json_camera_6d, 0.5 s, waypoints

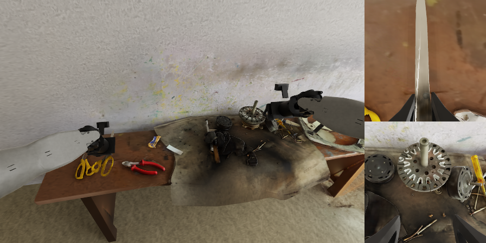R 387 -37 776, -8 10 99, 99 -8 9, 59. L -323 127 793, -5 34 94, 99 -7 8, 18. Base. Camera 693, 0 -74 -67
{"right": {"position": [0.387, -0.037, 0.776], "rotation": [-0.085, -0.992, 0.097, 0.993, -0.077, 0.085], "gripper": 0.059}, "left": {"position": [-0.323, 0.127, 0.793], "rotation": [-0.097, -0.937, 0.335, 0.994, -0.073, 0.084], "gripper": 0.018}, "base": [0.000, 0.000, 0.000]}

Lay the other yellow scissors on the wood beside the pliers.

{"right": {"position": [0.387, -0.037, 0.776], "rotation": [-0.083, -0.992, 0.098, 0.994, -0.075, 0.085], "gripper": 0.060}, "left": {"position": [-0.324, 0.146, 0.811], "rotation": [-0.100, -0.939, 0.329, 0.994, -0.078, 0.082], "gripper": 0.000}, "base": [0.000, 0.000, 0.000]}
